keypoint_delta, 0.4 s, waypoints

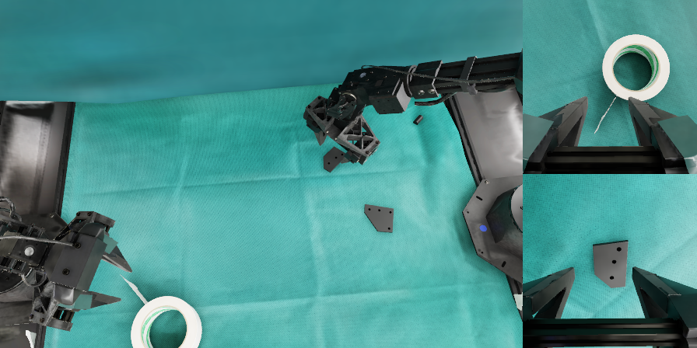R 137 751 404, -1 100 0, 71 1 -70, 55. L -219 606 105, 55 83 -13, -24 0 -97, 37. Camera 780, -2 91 42, 100 2 0

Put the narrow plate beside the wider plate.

R503518498506501494500498501 L500500500499500496501500504
